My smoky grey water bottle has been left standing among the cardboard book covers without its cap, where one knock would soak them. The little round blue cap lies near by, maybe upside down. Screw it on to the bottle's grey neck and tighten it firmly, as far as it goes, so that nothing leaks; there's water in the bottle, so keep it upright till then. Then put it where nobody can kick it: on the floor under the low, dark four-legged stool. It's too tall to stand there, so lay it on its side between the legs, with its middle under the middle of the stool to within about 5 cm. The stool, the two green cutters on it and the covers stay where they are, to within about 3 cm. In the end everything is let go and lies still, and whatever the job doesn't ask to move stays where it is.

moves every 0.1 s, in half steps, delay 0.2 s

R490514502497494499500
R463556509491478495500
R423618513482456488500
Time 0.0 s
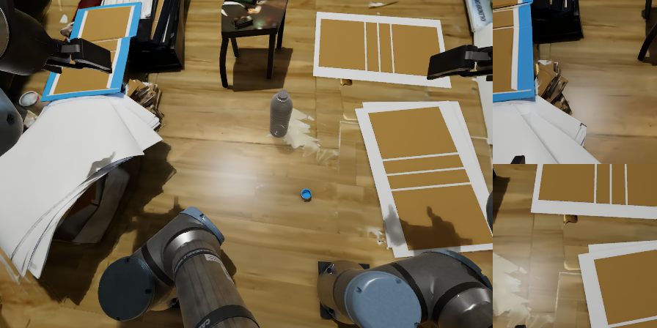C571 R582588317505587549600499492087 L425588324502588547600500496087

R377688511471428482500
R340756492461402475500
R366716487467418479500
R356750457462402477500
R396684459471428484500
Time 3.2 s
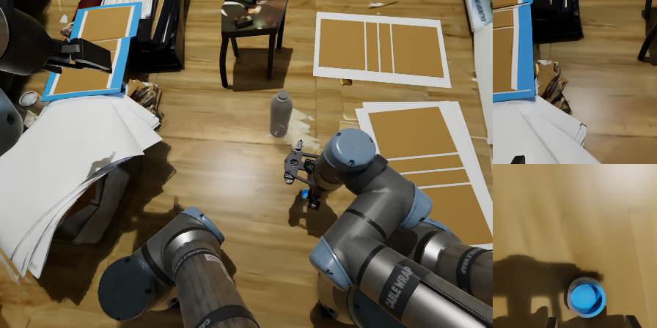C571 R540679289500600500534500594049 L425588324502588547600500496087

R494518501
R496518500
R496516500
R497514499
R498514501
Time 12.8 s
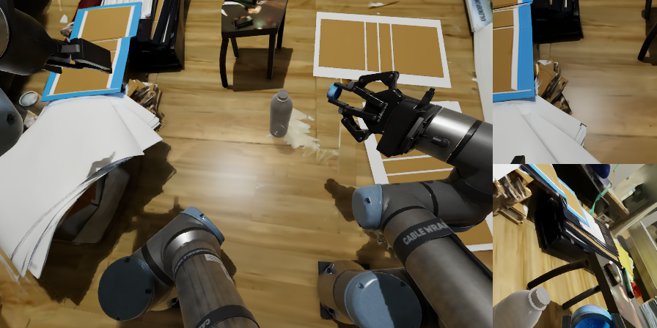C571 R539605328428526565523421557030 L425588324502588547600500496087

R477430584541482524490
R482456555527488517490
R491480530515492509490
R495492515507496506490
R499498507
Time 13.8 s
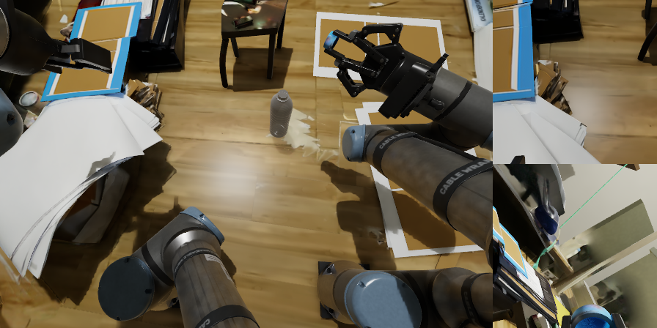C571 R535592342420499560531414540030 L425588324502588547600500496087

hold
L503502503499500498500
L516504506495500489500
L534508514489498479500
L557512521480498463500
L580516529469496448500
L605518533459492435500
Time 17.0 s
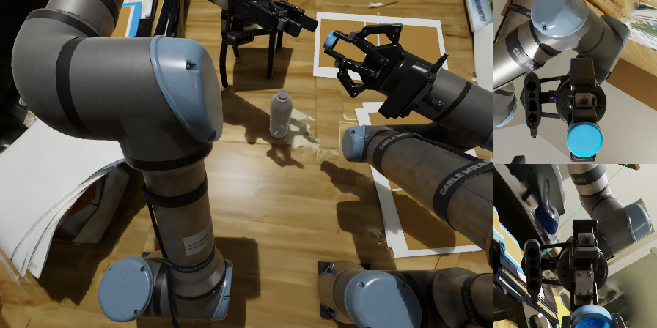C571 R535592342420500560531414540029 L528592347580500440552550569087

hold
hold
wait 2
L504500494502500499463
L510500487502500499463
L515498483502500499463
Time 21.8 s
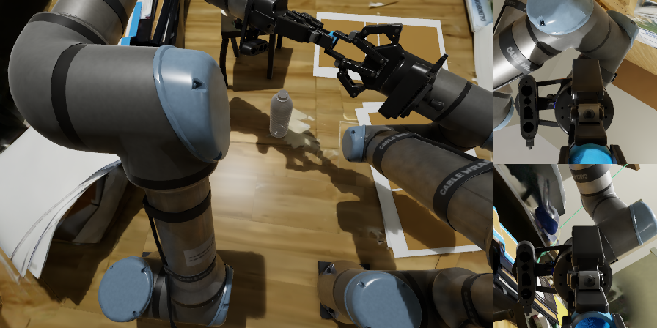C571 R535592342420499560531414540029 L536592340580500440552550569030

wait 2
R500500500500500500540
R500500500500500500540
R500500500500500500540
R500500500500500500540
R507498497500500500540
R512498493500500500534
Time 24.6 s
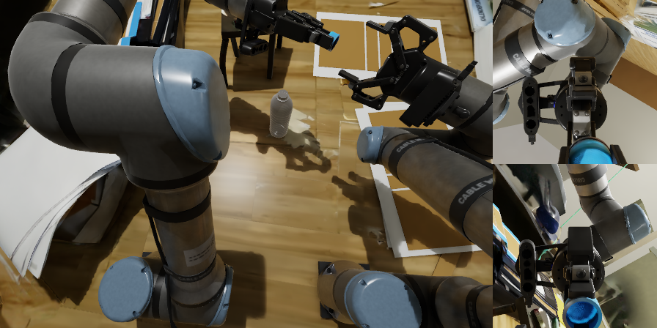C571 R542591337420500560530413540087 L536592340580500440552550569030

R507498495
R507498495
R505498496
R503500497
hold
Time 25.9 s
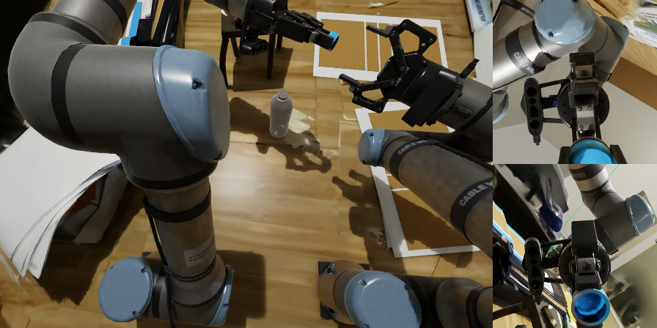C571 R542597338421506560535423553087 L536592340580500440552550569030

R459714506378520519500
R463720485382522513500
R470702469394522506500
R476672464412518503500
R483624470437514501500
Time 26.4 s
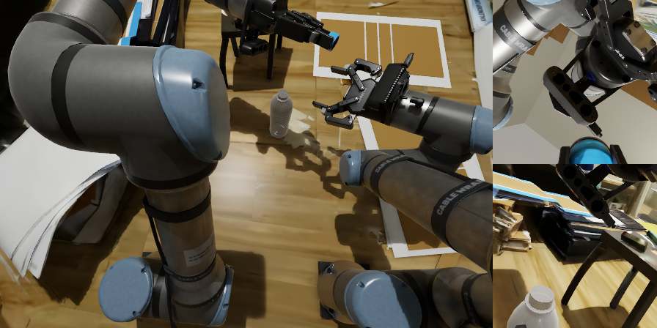C571 R536629340424536554549477584087 L536592340580500440552550569030

R489578479461508499500
R495544487478504500500
R498522494489502500500
R499512498
R498508501
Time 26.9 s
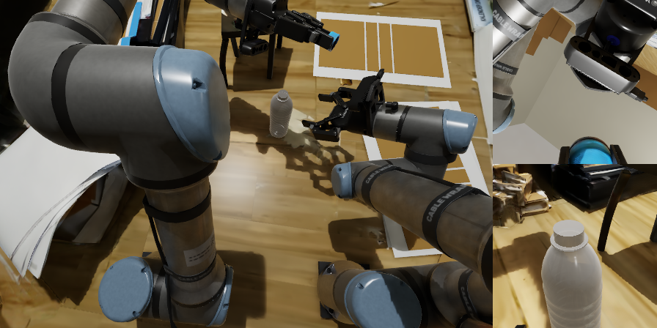C571 R534644337427549547554499584087 L536592340580500440552550569030

R498506501
hold
hold
hold
hold
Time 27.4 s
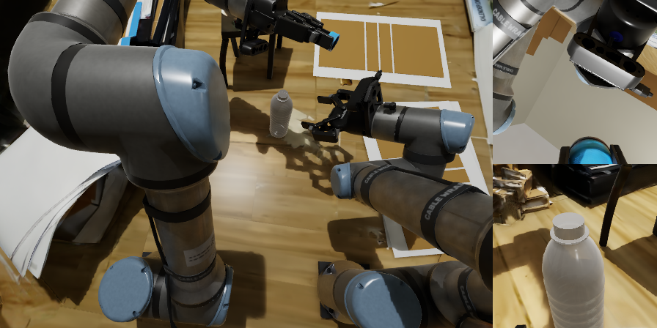C571 R534645336427550547554501584087 L536592340580500440552550569030

hold
R496506502 L489506500509502511490
R492516501 L478514500520502522490
R490518502 L476516499522502526490
R486524504 L470522502527502532490
R484526504 L468526503530502535490
R486524504 L473524503527502532490
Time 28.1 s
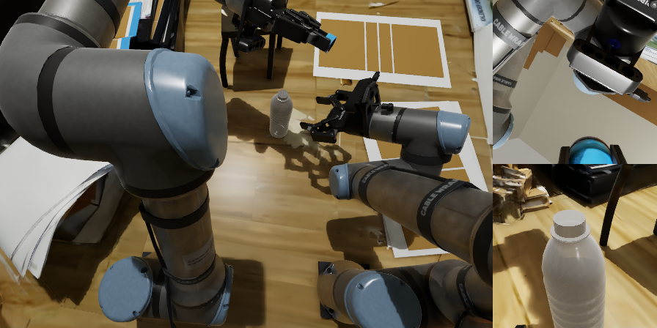C571 R533647337427550547554500584087 L534593340579510440549549572030

R484526504 L470528502530502535490
R483528505 L468532503533502536490
R484524504 L473528503529502531490
R483526507 L473532503530502535490
R482526508 L473534503531504537490
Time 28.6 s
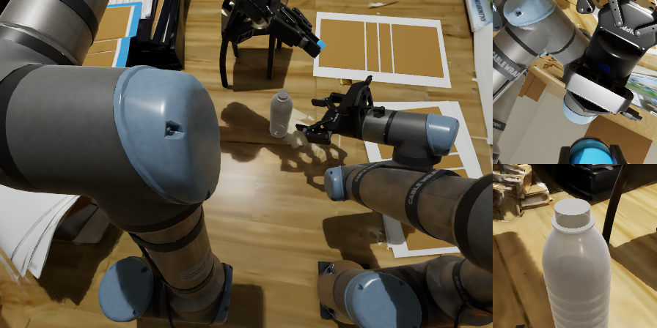C571 R530651338427550547554500584087 L530597340574533442541545579030

R483524507 L477530503527502532490
R482524508 L477534503530504535490
R480526509 L476536504533502536490
R482522510 L479532502529502533490
R481522510 L479536502530502535490
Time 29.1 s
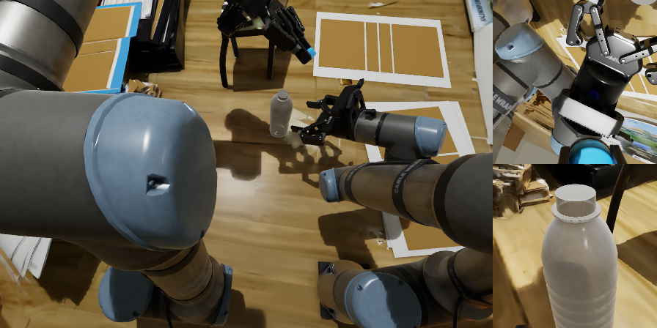C571 R528654339427550547554500584087 L526602340565554447535540585030

R479522511 L479538502533502538490
R481520510 L484534503529502531490
R479520511 L484538503530504535490
R478522514 L484540504531504537490
R481518512 L486536504527504532490
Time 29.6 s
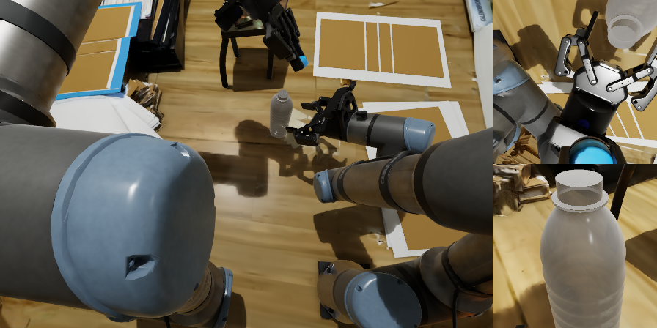C571 R525658340427550547554500584087 L523608340553573457530532590030

R479520513 L486536504529502533490
R479520513 L488536503529502533490
R481518512 L490536502529502531490
R481518512 L491536504529502531490
R481516512 L493534503526502530490
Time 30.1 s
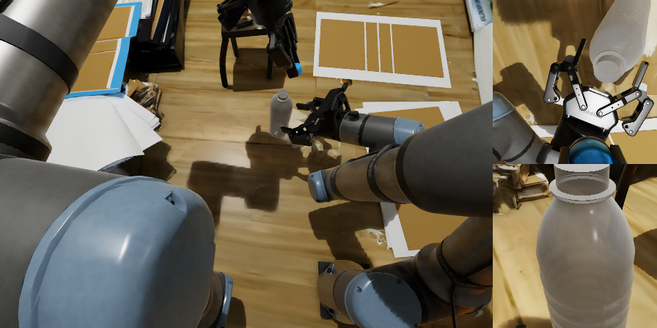C571 R522661342427550547554500584087 L521613341538587468527523594030

R481514512 L493532503525502528490
R483514511 L494528502522502526490
R485512511 L494526502521502524490
R486512508 L496524502520502522490
R486510508 L496522502518502521490
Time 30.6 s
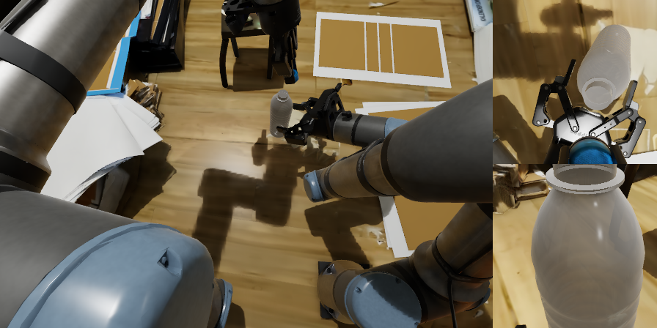C571 R519663343427550547554500584087 L520618341524595479525515596030

R488508507 L498520501517502519490
R488508507 L498518501516502517490
R491506508 L498516501513502514490
R492506508 L498514501512500512490
R492506506 L498512501509500511490
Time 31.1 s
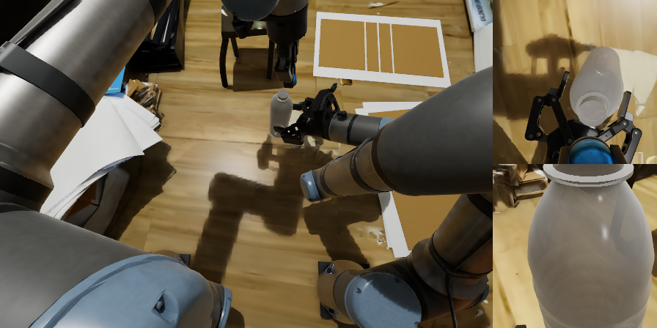C571 R517665344427550547554500584087 L520621341514598487525509596030

R493504505 L498512501508500509490
R493504505 L498510501508500509490
R493504505 L500510500508500509490
R493504505 L501510502508502508490
R495504504 L501508502508502508490
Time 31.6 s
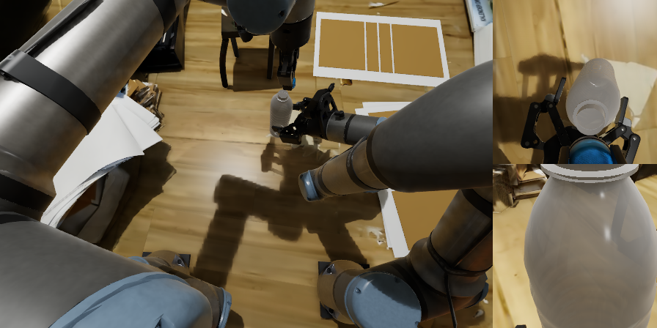C571 R516665345427550547554500584087 L519623341509599492525506597030

R495504504 L501508502508502508490
R495502504 L500508500508500508490
R495502504 L500508500508500508490
R493502505 L498508501508500508490
R493504505 L498510501506500508490
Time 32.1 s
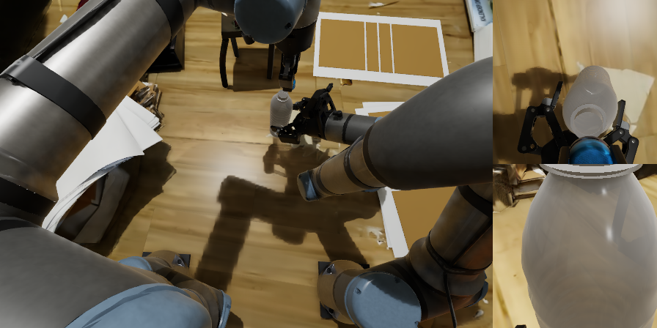C571 R516666345427550547554500584087 L519624342505600496525503597030

R493504505 L498510501506500508490
R495504504 L500508500506500508490
R497502503 L500508500505500507490
L500506500
L500504500
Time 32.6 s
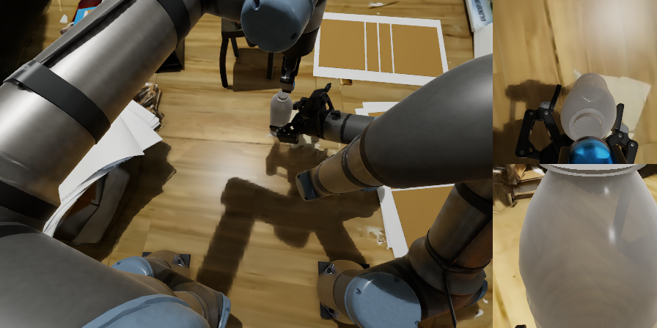C571 R515667346427550547554500584087 L519625342501600499525501597030

hold
hold
hold
hold
hold
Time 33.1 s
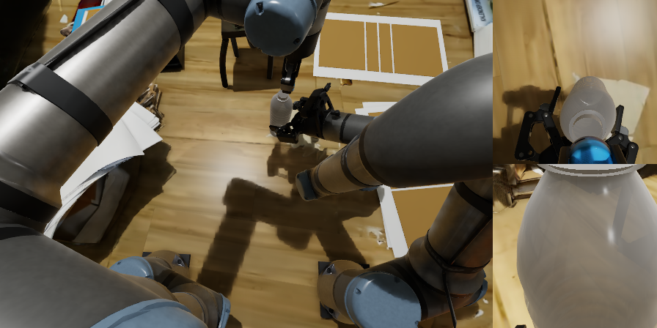C571 R515667346427550547554500584087 L519626342500600500525500597030

R500500500500500500460
R500500500500500500460
R500500500500500500460
hold
R500500500500500500460
R500500500500500500460
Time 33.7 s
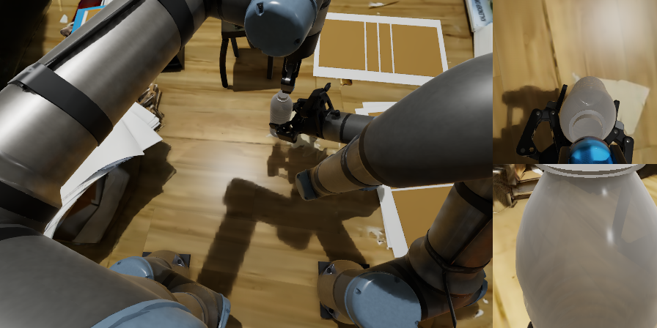C571 R515667346427550547554500584058 L519626342500600500525500597030

R500500500500500500460
R500500500500500500460
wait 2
L498502501
L498504501
L498506501
L496508502
L496508502
L496508502502500499490
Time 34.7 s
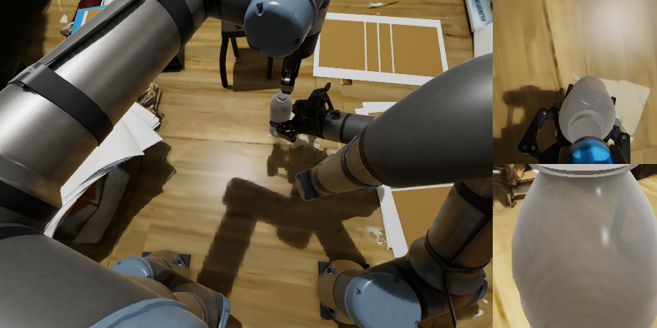C571 R515667346427550547554500584058 L519626342500600500525500597030

L498506501
L497506499
L497504499
L497504499
L496504500
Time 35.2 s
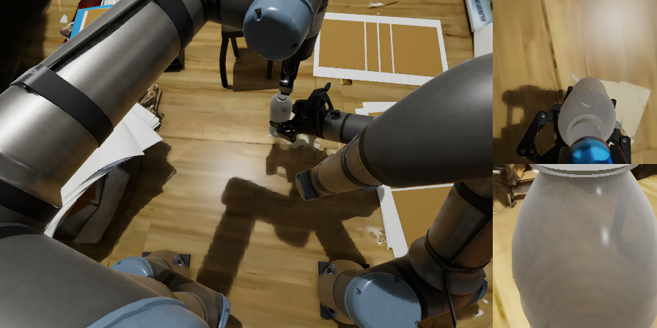C571 R515667346427550547554500584058 L518628342500600500525500597030

L496504500502500499490
L496504500
hold
L498502501504500500490
L498504501
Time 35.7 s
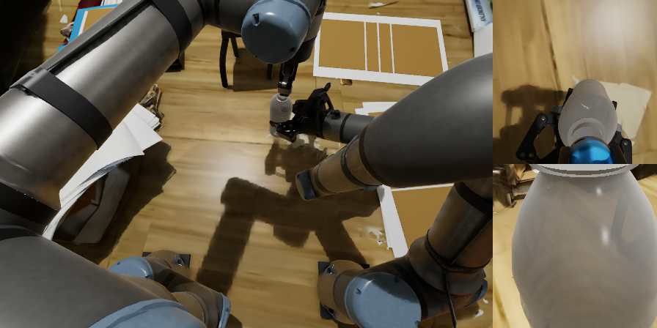C571 R515667346427550547554500584058 L518629342500600501525499597030

L498504501
L498504501
L497504499
L497504499
hold
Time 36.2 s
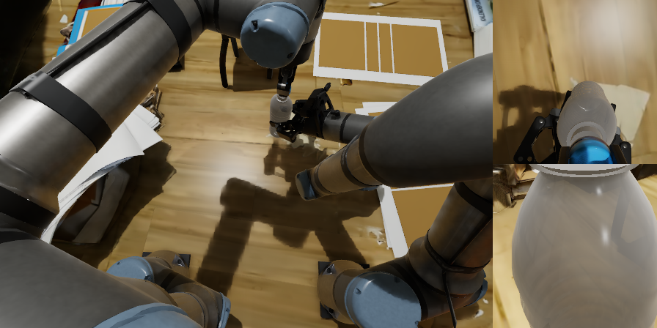C571 R515667346427550547554500584058 L517630342500600502525498597030

L497504499
L498504501
L498504501
L498504501504500498490
L500506500
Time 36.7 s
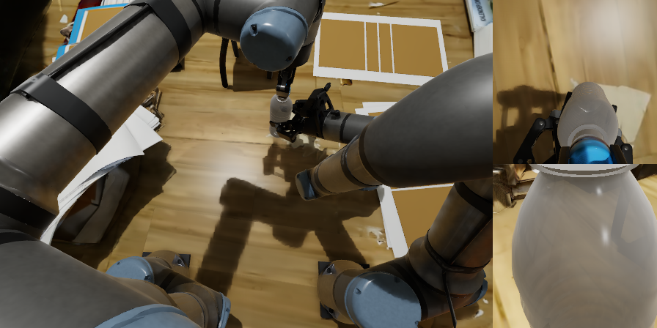C571 R515667346427550547554500584058 L517631342500600502525498597030

L500506500
hold
L500504500
L500504500
L500504500
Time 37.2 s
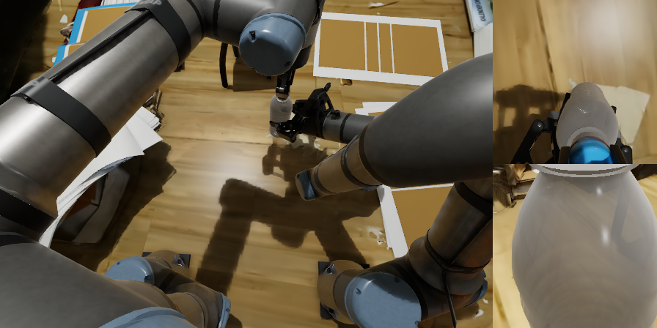C571 R515667346427550547554500584058 L517632342500600503525497597030

hold
L500504500
L500506500
L500506500
L500506500
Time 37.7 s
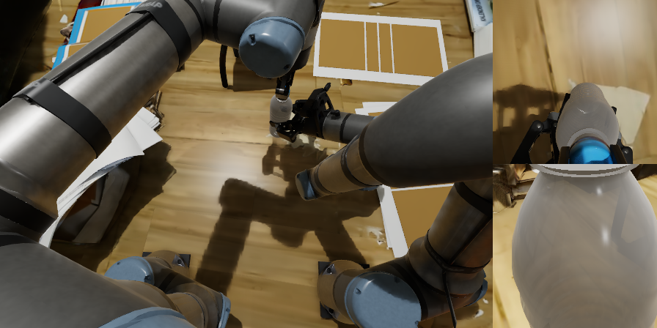C571 R515667346427550547554500584058 L517632342500600503525497597030

L500506500
L500508500
L500508500
L500508500
L500508500
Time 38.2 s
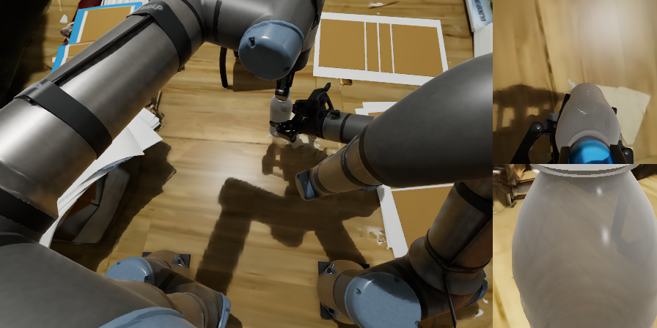C571 R515667346427550547554500584058 L517633342500600504525497597030

L500508500
L500508500
L500508500
L501508502
L501508502
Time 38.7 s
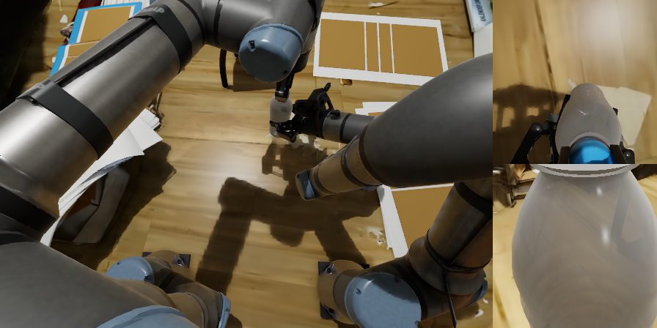C571 R515667346427550547554500584058 L517634342500600504525496597030

L500500500
hold
L499498498
L499496498
L499494498
L499492498
L499494498
L500494500
L500494500
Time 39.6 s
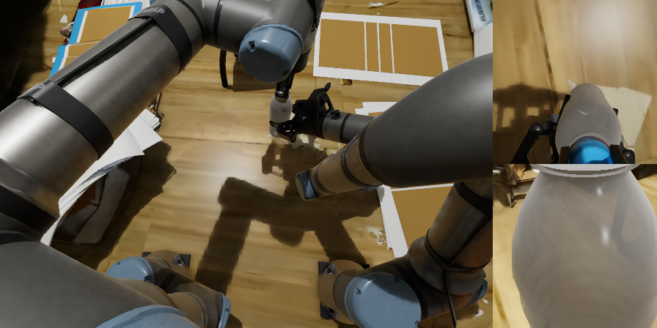C571 R515667346427550547554500584058 L517634342500600503525497597030

L500494500
L500494500500508500490
L500496500500516500490
L500498500501532502490
L500500500501546502490
L500502500501556502490
L500504500501562502490
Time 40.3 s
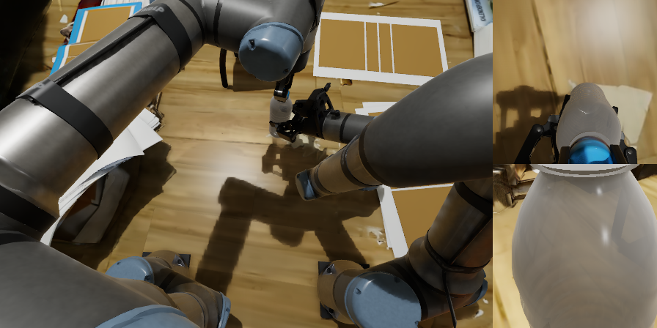C571 R515667346427550547554500584058 L517634342500600503533497594030

L500504500501566502490
L500506500501568502490
L500506500501570502490
L500506500501570502490
L500506500501570502490
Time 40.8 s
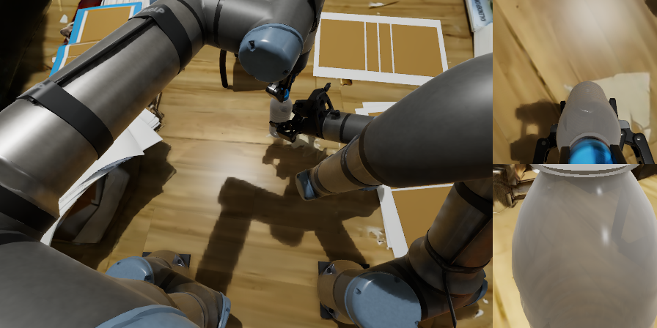C571 R515667346427550547554500584058 L517635342500600503563497578030

L499506498501568502490
L499506498500568504490
L499506498500568504490
L499504498500568504490
L499504498500570504490
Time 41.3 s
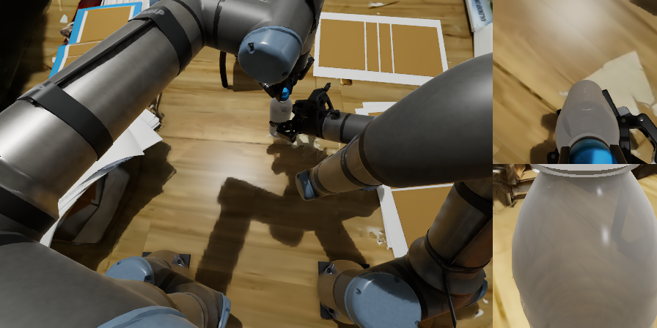C571 R515667346427550547554500584058 L517635342501600504586497551030

L499504498499570503490
L499504498499570503490
L499506498501570502490
L499506498501570502490
L499508498501568502490
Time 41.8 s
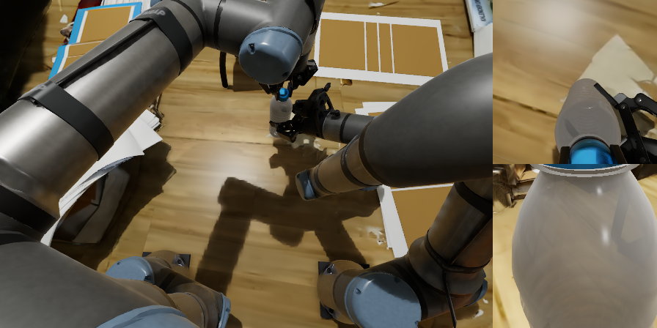C571 R515667346427550547554500584058 L517635342501600504599499517030

L499508498500568504490
L499506498500568504490
L499506498500568504490
L499506498500570504490
L499506498499570503490
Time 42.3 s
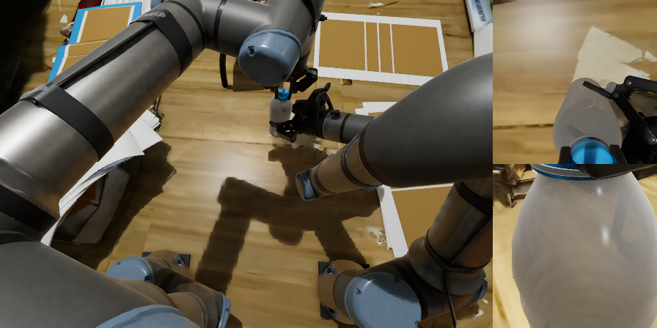C571 R515667346427550547554500584058 L517636342501600504598500481030

L499506498499570503490
L499506498499570503490
L499508498499570503490
L499508498499568503490
L499508498500568504490
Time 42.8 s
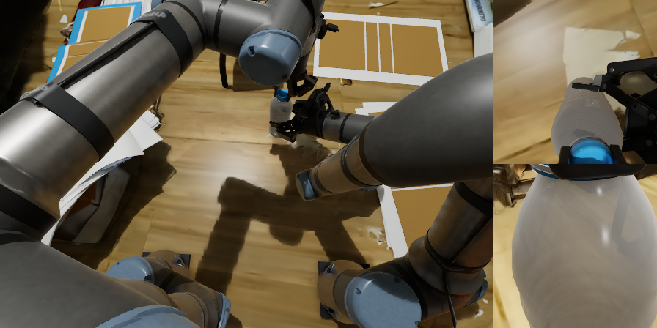C571 R515667346427550547554500584058 L517636342501600504585501447030

L497506499500568504490
L497506499500568504490
L497506499500570504490
L497506499500570504490
L497506499499570503490
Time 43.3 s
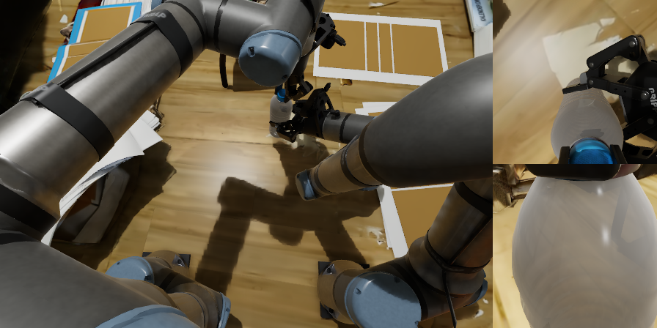C571 R515667346427550547554500584058 L517636342501600504561503421030

L497506499499570503490
L499506498499570503490
L499506498499568503490
L500500500500500500490
L500500500500500500490
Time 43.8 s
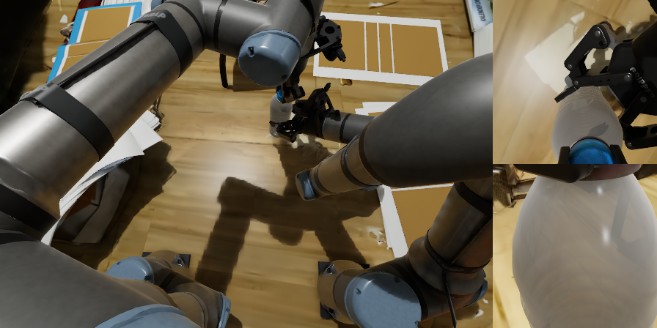C571 R515667346427550547554500584058 L517636342501600504529503404031

L500500500500488500490
L500498500500492500490
L500496500
hold
hold
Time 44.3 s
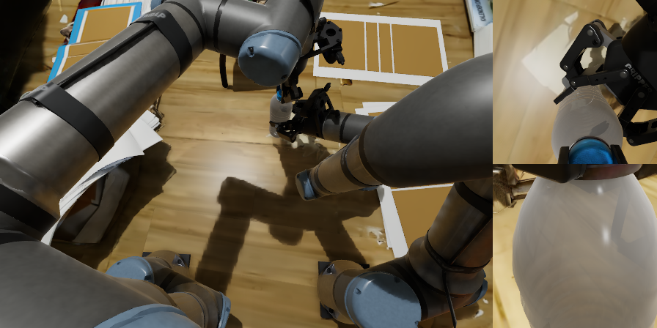C571 R515667346427550547554500584058 L517636342501600504529503404031

L500496500500500500514
L500496500500500500508
L501494502500500500508
L501494502500500500508
L501494502500500500508
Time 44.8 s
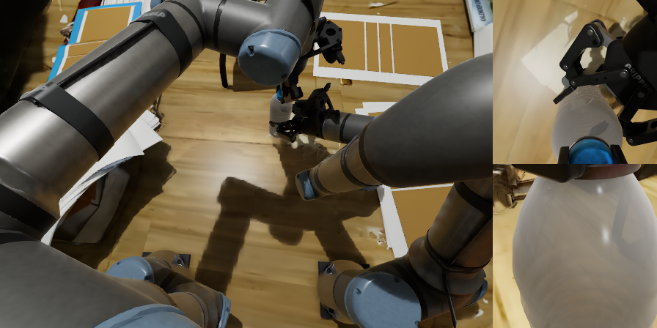C571 R514666346427550547554500584058 L517636342501600503529503404031

L500496500
L500498500500500500461
L500498500500500500461
L500498500502500499461
hold
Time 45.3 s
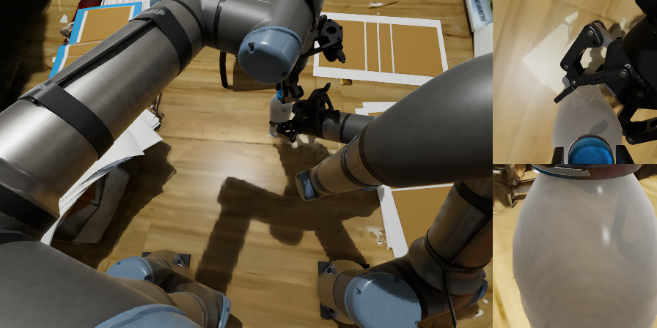C571 R515667346427550547554500584058 L517635342501600503529503404039

L500500500502500499470
L500500500500500500470
L500500500500512500470
L500500500500524500490
L500500500501536502490
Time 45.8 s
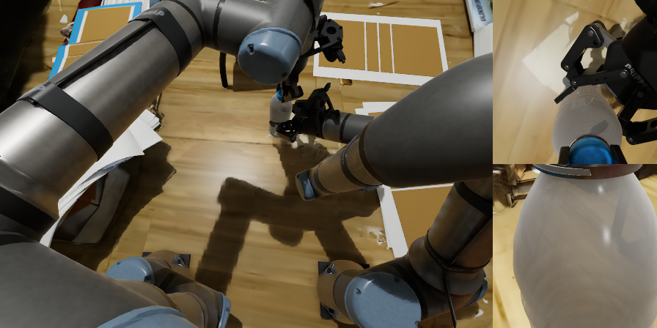C571 R515667346427550547554500584058 L517635342501600504529503404030

L500500500501544502490
L500500500501548502490
L500500500499550503490
L500500500499538503490
L500502500499526503490
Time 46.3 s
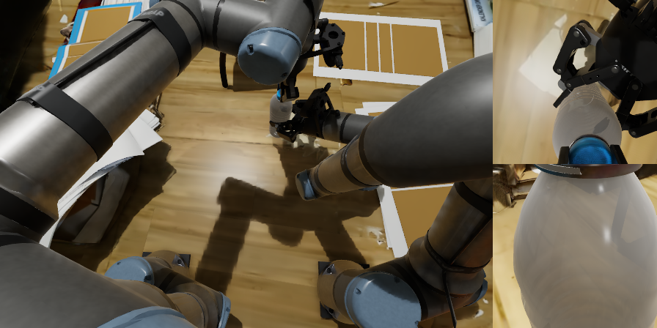C571 R515667346427550547554500584058 L517635342501600504509504400031

L499502498498514501490
L500502500500508500490
hold
hold
hold
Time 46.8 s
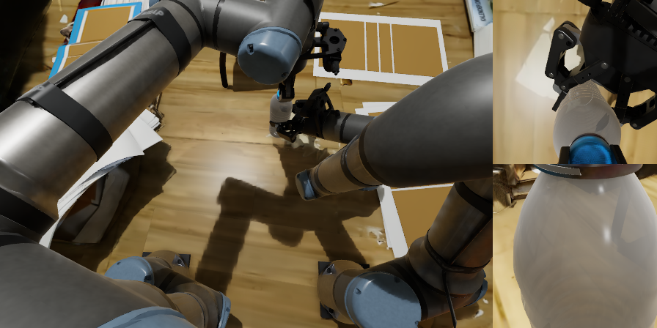C571 R515667346427550547554500584058 L517635342501600504498504400030

hold
hold
L500502500498510501490
L500504500499522503490
L500506500499534503490
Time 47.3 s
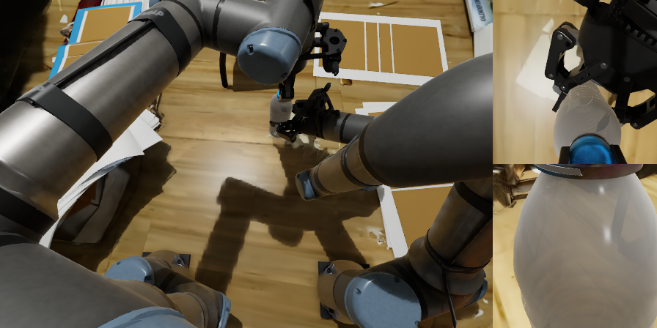C571 R515667346427550547554500584058 L517635342501600504497504400030

L500506500499542503490
L500506500499546503490
L499506498501548502490
L499506498501536502490
L499506498501526502490
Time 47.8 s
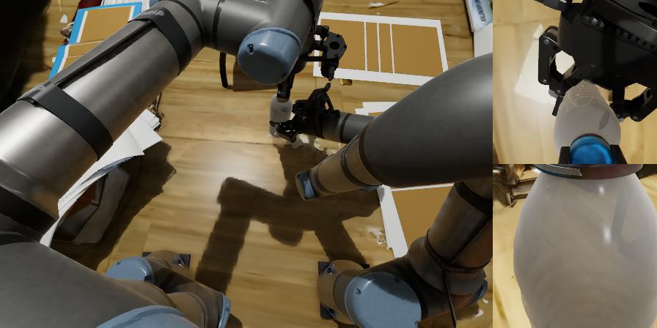C571 R515667346427550547554500584058 L517635342501600504478504403030

L499504498498514501490
L499504498498506501490
L499504498
L499504498
L499504498
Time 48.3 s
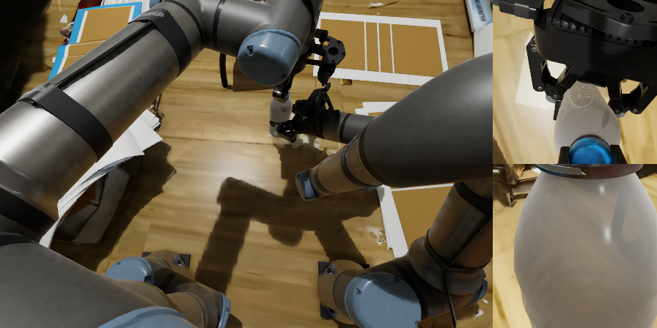C571 R515667346427550547554500584058 L517635342501600504467505406031

L499504498
R499500498500500500530 L499504498
R499498498500500500530 L499504498
R499498498500500500530 L499504498
R500498500500500500530 L499504498
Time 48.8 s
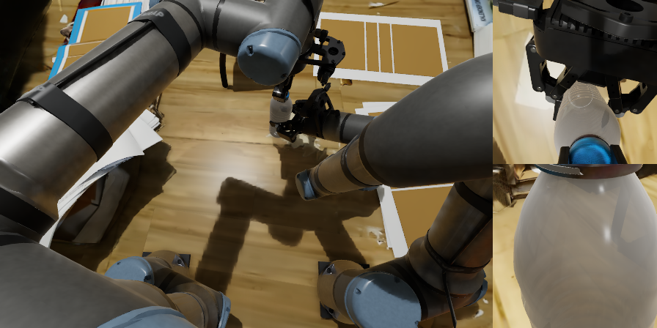C571 R515667346427550547554500584057 L517635342501600504467504406031

R521480487500500500522 L500504500
R541462474500500500508 L500504500
R562444463 L500504500
R577430452 L500504500
R584424447 L499504498
